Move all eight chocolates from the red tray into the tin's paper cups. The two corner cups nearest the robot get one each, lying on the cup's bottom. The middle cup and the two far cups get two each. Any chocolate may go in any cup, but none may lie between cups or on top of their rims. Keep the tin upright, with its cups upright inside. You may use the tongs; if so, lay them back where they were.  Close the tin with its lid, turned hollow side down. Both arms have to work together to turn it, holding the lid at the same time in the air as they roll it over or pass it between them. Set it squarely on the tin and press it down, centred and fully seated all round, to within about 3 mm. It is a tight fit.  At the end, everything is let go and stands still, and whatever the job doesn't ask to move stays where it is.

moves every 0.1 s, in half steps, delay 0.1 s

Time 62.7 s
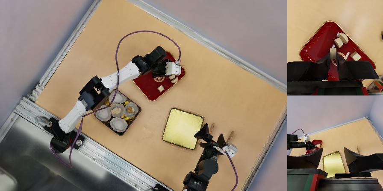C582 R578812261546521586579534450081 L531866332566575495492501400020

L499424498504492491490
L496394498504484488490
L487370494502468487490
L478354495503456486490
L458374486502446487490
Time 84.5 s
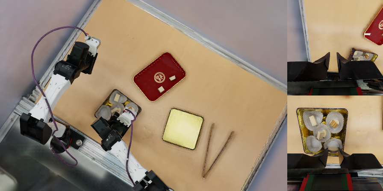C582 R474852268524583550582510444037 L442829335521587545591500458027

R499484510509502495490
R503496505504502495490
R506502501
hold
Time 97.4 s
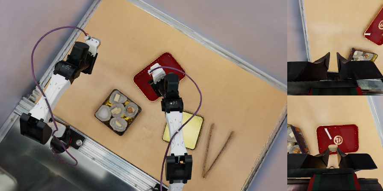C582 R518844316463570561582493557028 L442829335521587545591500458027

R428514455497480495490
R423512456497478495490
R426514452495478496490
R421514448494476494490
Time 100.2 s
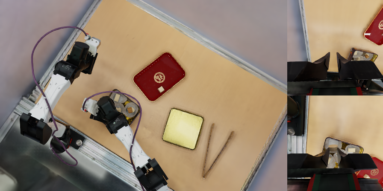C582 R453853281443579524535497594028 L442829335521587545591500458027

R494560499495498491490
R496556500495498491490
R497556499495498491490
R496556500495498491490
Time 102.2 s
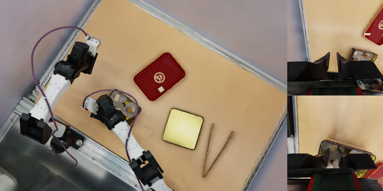C582 R452865281447582520535500594028 L442829335521587545591500458026

hold
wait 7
R502498499500500500514
R502498499500500500511
R502498499500500500509
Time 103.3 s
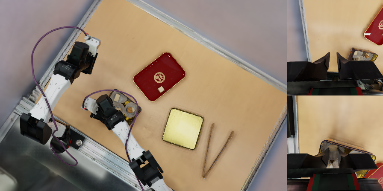C582 R452865281447582520535500594034 L442829335521587545591500458026

hold
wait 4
R502476499504500502500
R502454499508500505500
R502420499512500509500
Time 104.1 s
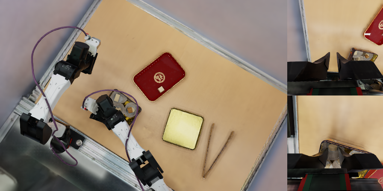C582 R452864281447582520535500594039 L442829335521587545591500458026

R504388500517500513500
R530396507515506509500
R554420516510512505500
R573456519504516502500
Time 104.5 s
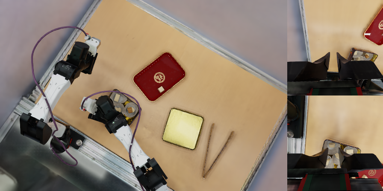C582 R451848283441576528535493593039 L442829335521587545591500458026

R593494525498522497500
R608512530492526495500
R608512534492526495500
R579506524495520496500
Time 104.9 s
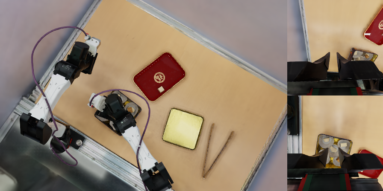C582 R462844287444575534543492590039 L442829335521587545591500458026

R579504522495520496500
R582504518495522496500
R594506522492524495500
R578506515493520497500
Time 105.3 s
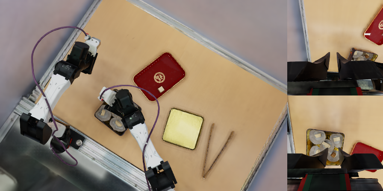C582 R472844292448576539551492586039 L442829335521587545591500458026

R586506522493522497500
R585504520493524497500
R595504524493526497500
R576504517493520497500
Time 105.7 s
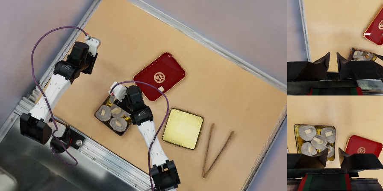C582 R484845297452577542559492581039 L442829335521587545591500458026

R582502522493522497500
R583500524494524499500
R592498530494526499500
R573498528496522500500
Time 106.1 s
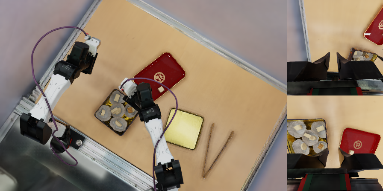C582 R494845300458578545566492575039 L442829335521587545591500458026

R580500531497524499500
R578508532496524500500
R592514535494526499500
R570514530494520501500
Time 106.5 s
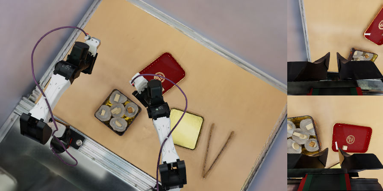C582 R505843305462578550572491568039 L442829335521587545591500458026

R579530529491522501500
R580544526488522500500
R583550528488524500500
R569574524484520501500
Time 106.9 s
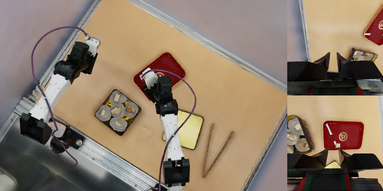C582 R516843310467577554578490562039 L442829335521587545591500458026

R553588514479516501500
R532584506480512503500
R517580501480508503500
R513568499482508502500
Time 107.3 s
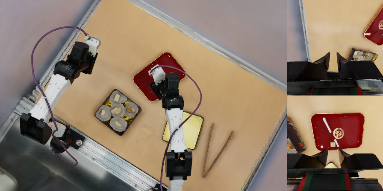C582 R523852312470581551581494558039 L442829335521587545591500458026

R509560499487506501500
R509556499487506501500
R508554498487506501500
R509550499489506502500
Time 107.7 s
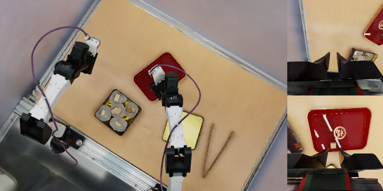C582 R523858313470583548582496558039 L442829335521587545591500458026

R507546500489506502500
R506542499491506501500
R507542500491506501500
R506544501492506502500
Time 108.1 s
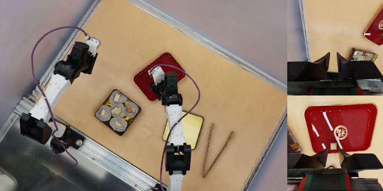C582 R523861312470584546582497558039 L442829335521587545591500458026

R506538501492506502500
R507532503494506501500
R505524504497504502500
R506522506497504502500
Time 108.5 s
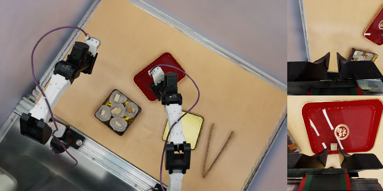C582 R523864312470585544582498558039 L442829335521587545591500458026

R506522506497504502500
R506520506497504502500
R506520501497504502500
R504514500
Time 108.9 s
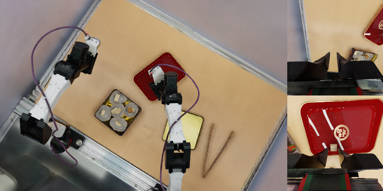C582 R523865312470585544582499558039 L442829335521587545591500458026

R503504501
hold
hold
hold
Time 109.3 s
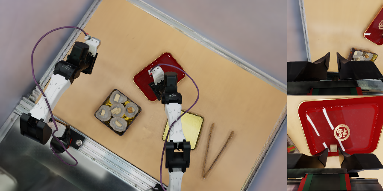C582 R523866313471585543582500557039 L442829335521587545591500458026

R499502498500500500475
R499502498500500500475
R499502498498500501481
R501502497498500501490
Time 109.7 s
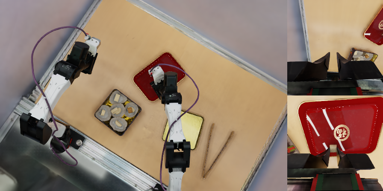C582 R523866313470585544582499557024 L442829335521587545591500458026

R500502496497500499490
R500502496497500499490
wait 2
R501480497503500501490
R501456497507500500490
R499428498511508498490
R498402497515518498490
R493380497518532496490
R492372495519546493490
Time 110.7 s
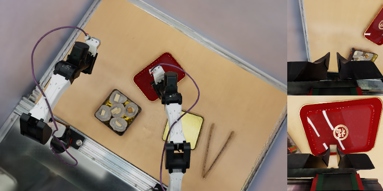C582 R524862313472584546585499553024 L442829335521587545591500458026

R467390492519552493490
R442416486516556492490
R424448479515556493490
R417462480516556495490
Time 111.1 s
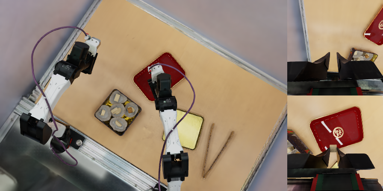C582 R518849312485582556594494534024 L442829335521587545591500458026

R435466486517550497490
R440462490521550496490
R441458492523550495490
R444460492523548495490
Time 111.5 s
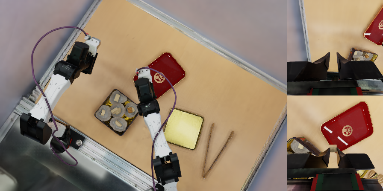C582 R505849309498581559598491515024 L442829335521587545591500458026

R432462488522544498490
R428464490522544501490
R428466493520544502490
R422476492516540507490
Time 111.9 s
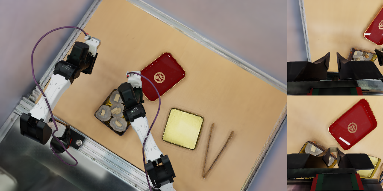C582 R490846306509576565600492496024 L442829335521587545591500458026

R422490485512534512490
R424498479509528515490
R450496484509522511490
R454510491507518507490
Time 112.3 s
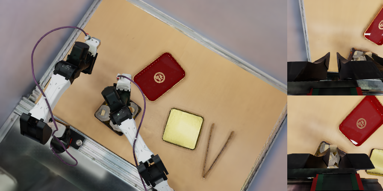C582 R478846304510575566599499486024 L442829335521587545591500458026

R456524494505516504490
R463530497504514502490
R474540495501510497490
R488536496499506494490
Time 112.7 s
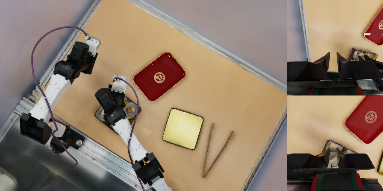C582 R471851303510576565598504480024 L442829335521587545591500458026

R498528501500504493490
R502516503502504492490
R501512502501502494490
R500508504501500494490
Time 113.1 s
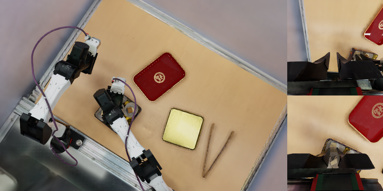C582 R470858302511578562598502480024 L442829335521587545591500458026

R498508504
R496510505501498494490
R498510504
R496510505500496496490
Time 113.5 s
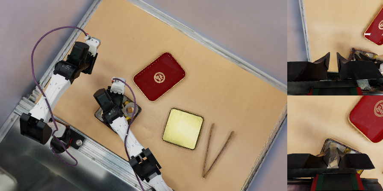C582 R470860302512579561598501480024 L442829335521587545591500458026

R496504505
R496498505
R498494504
R499494503504498495490
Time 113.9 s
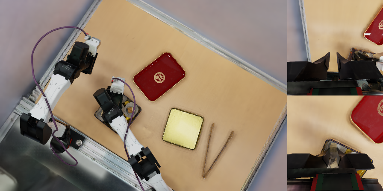C582 R470862302511579560598502480024 L442829335521587545591500458026

R501494502504498495490
R501494502504498495490
R501494502
R501494502
R501494502
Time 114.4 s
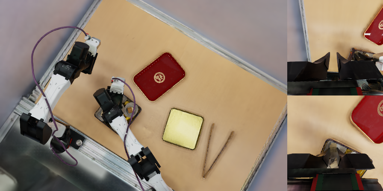C582 R470862302511579560598501481024 L442829335521587545591500458026

R501496502
R501496502
hold
hold
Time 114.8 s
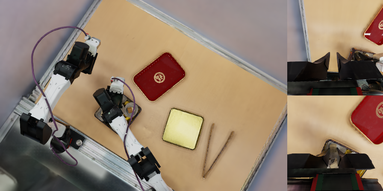C582 R470861303512578561598500481024 L442829335521587545591500458026

hold
hold
hold
R501500497498500501514 L499500498500500500506
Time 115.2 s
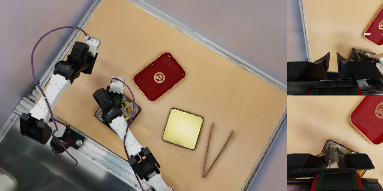C582 R470861303512578562598500481024 L442829335521587545591500458026

R501500497498500501507 L500500500500500500506
R499498498498500501505 L500500500500500500505
hold
hold
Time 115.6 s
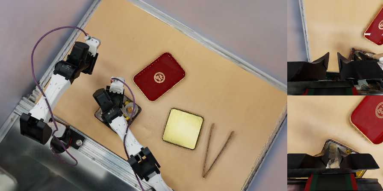C582 R470861302512578562598500481031 L442829335521587545591500458032

hold
hold
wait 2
R499476498502500503500
R498452501507500507500
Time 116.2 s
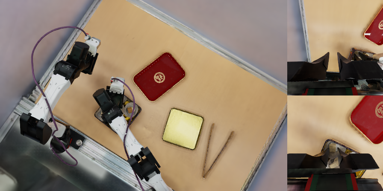C582 R470862302513578561598499481031 L442829335521587545591500458032

R498422501510500508500
R498392501512500509500
R500384500512500509500
R519388493515496512500 L518500491502506496500
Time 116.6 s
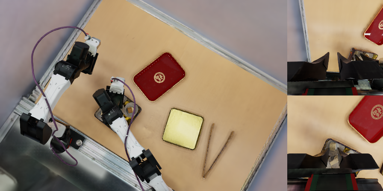C582 R470855302511577563598501481031 L442829335521587545591500458032

R538398486518492515500 L537502484504512495500
R558408476521488515500 L554504476505518492500
R544430487520490513500 L548500480505516492500
R550436502525490518500 L559494478509518488500
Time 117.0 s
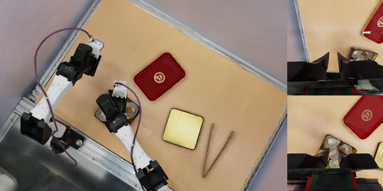C582 R475843296506575566599506485031 L445831332523587544589500454032

R553448502526488519500 L571490475511522484500
R567458487526484519500 L591494465511528479500
R553452495525486518500 L580492470509524480500
R547434504531484521500 L579492472509524480500
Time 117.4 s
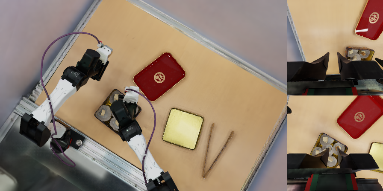C582 R487838291499570571598513489031 L456832327533584543582498442032

R544432503534482521500 L582490473508524479500
R559442489533480519500 L597490466510528478500
R551450495528484515500 L581490471508524479500
R550442497531484516500 L583492470508524479500
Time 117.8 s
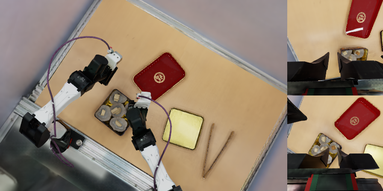C582 R495832288491563577598521495031 L466832323541581541575496434032

R546442495532482518500 L583492470508524479500
R559450482530480519500 L596494465508530479500
R549452488527482516500 L584494469506526480500
R550446490531482516500 L584500472505526481500
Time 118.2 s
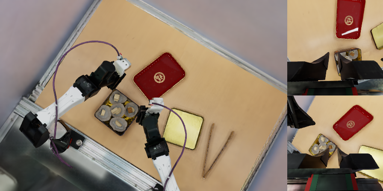C582 R505827285483554582596528501031 L476831319552576539566494425032

R546448488531478516500 L585506471506526482500
R557454474531476516500 L598510461506532482500
R548456482527480514500 L582508466505528485500
R546450483531478512500 L582506468506528482500
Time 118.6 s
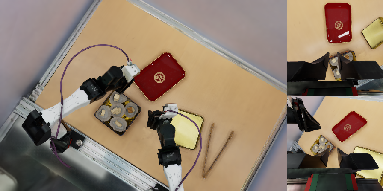C582 R515822281476545586593535507031 L488832314561572534556492417032

R541452479531474512500 L583506470507528481500
R554456469532472513500 L596508462509534480500
R548460475528478511500 L582508466507530484500
R544456473531476512500 L582508466508532483500
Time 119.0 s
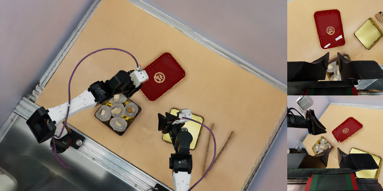C582 R526817278470534589590541515031 L498834309569567528546490411032

R539454471531472512500 L586504468510532482500
R552456463532470513500 L599502462511536479500
R545462470529476508500 L585500466510532482500
R540460466529474508500 L589492469511532479500
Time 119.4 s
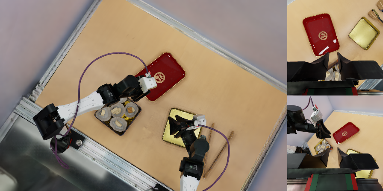C582 R536812274464523590586545523031 L508838304574564520534491406032

R535458462530472510500 L597480471513534475500
R551456457532472513500 L613478466514538473500
R546466464525478510500 L596478469510532475500
R516482476516478507500 L594482466510534475500
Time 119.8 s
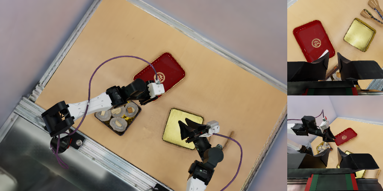C582 R546806270458509590582546534031 L519841300579560512521492403032

R491494485509480504500 L594480466512534474500
R484500489506482501500 L610480461513538471500
R491506494504488502500 L593480464513532475500
R494510494501492502500 L592482462511534477500
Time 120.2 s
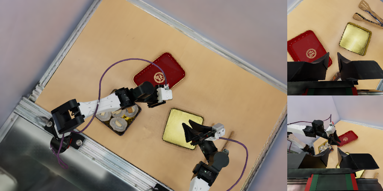C582 R547803268453504588579545541031 L530843295583555503508493401032

R498512497 L593480464512534474500
R500512496 L607480460513538471500
R501508497 L587484463510534475500
R499506498 L584490457510534478500
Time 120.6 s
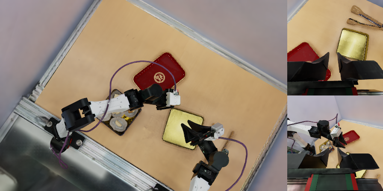C582 R546804268450503586578546544031 L541845291587549494495497400032

R502502499 L586488456510536478500
L601490454512538474500
L580490458510532478500
L559518462506528487500
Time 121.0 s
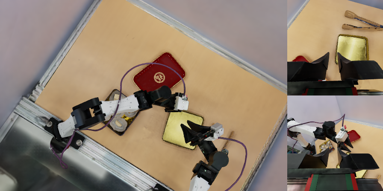C582 R546804267449503586577545545031 L552848287588544485483500402032

L542536472503522493500
L541538479503520493500
L529546482501516497500
L522540482499514498500
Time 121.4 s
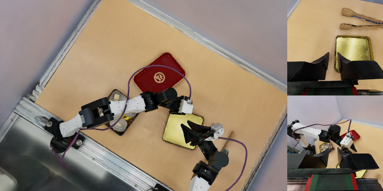C582 R546804267449503586577545544031 L557856284587545479476501403032

L518526484501512497500
L521514485501510494500
L519508486501510494500
L518506487501510494500
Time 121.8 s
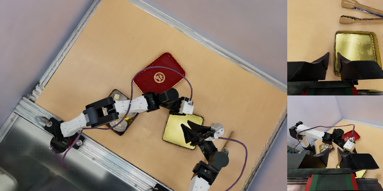C582 R546804267449503586577545544031 L557863284585548477475499403032

L518506487500510493500
L518506487500510493500
L518506487500508493500
L518506487501508494500
